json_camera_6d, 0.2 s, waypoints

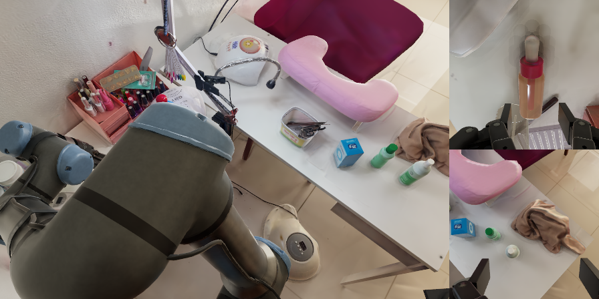R 648 -92 572, -2 4 100, 100 -7 3, 88. L -355 41 899, 26 22 94, -72 -61 34, 50. Camera 867, 0 -49 -87
{"right": {"position": [0.648, -0.092, 0.572], "rotation": [-0.068, -0.997, 0.038, 0.997, -0.067, 0.027], "gripper": 0.088}, "left": {"position": [-0.355, 0.041, 0.899], "rotation": [-0.646, 0.763, 0.000, -0.718, -0.608, 0.337], "gripper": 0.050}}

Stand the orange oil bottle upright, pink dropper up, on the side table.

{"right": {"position": [0.648, -0.092, 0.572], "rotation": [-0.068, -0.997, 0.038, 0.997, -0.067, 0.027], "gripper": 0.088}, "left": {"position": [-0.353, 0.059, 0.931], "rotation": [-0.640, 0.768, -0.002, -0.724, -0.603, 0.336], "gripper": 0.049}}
